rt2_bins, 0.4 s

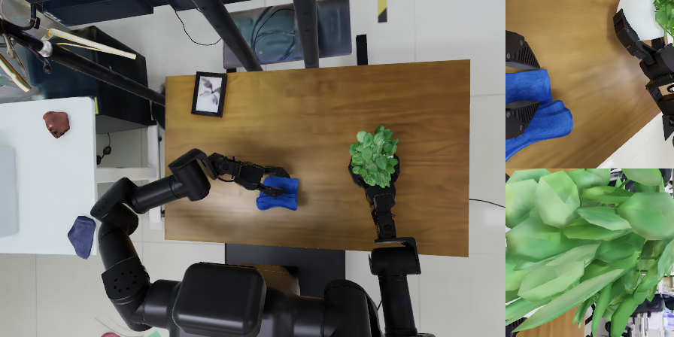R 371 -329 36, 93 18 -33, 19 -98 0, 91. L 260 -58 47, -19 -68 -71, -96 26 0, 41. Camera 310 -182 1126, 0 21 -98, 1 -98 -21

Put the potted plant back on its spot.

0 89 69 128 127 128 91 138 128 128 128 129 128 128 160
